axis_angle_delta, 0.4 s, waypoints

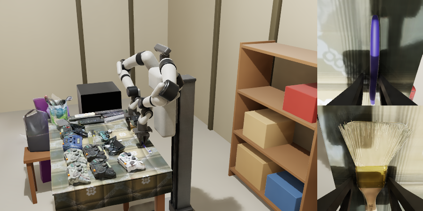R 205 -105 15, 0 0 -100, 100 -1 0, 46. L 217 136 13, 0 0 -100, -100 0 0, 20. Base. Camera 689 1664 830, -33 -88 -34, -94 35 0

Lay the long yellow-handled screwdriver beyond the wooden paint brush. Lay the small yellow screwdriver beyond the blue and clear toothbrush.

right position: 0.2 0.0 0.0; rotation: 0.09 -0.96 0.25 0.3; gripper: 4.8
left position: -0.1 0.0 -0.1; rotation: -0.26 0.94 -0.23 0.1; gripper: 2.1
base: 0.0 0.0 0.0
